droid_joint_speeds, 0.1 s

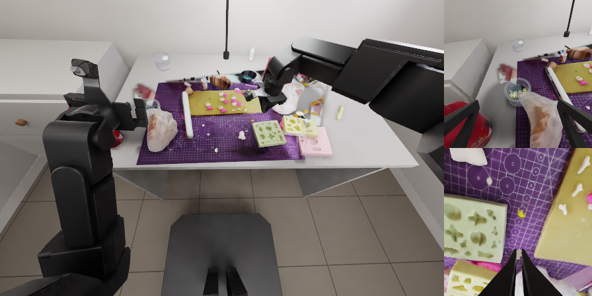R joints -74 24 86 -56 -50 72 59, 631 -164 54, -1 0 -100, 96 28 -1, 6. L joints 3 -14 5 131 6 2 -66, 516 275 196, 93 9 -35, 5 -99 -14, 99. Torso joints 100. Base. Camera 220 27 464, 50 -4 -87, -2 -100 3

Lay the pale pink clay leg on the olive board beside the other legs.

[-0.06, -0.46, -0.12, 0.74, 0.63, 0.21, -0.50, 0.98, 0.00, 0.00, 0.00, 0.00, 0.00, 0.00, 0.00, 0.01, 0.000, 0.000, 0.000, 0.00]
